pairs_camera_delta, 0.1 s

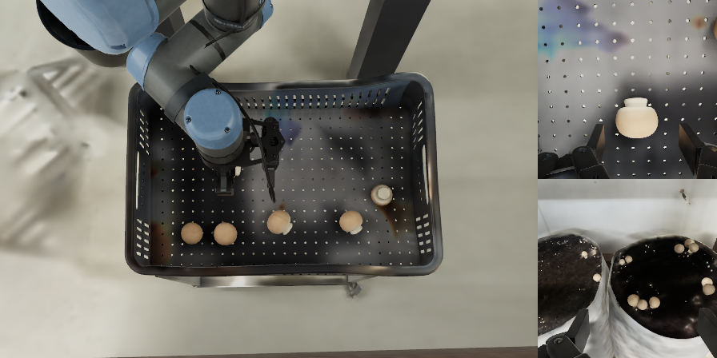R 305 -891 693, -3 -73 68, 100 -4 1, 88. L -74 -26 1201, 1 19 98, 0 98 -19, 64. Camera 1892, -1 -19 -98

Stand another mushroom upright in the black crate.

L: position x=-1 y=+0 z=+5 rotation rx=+0.1 ry=+0.1 rz=+0.0 grip=+1
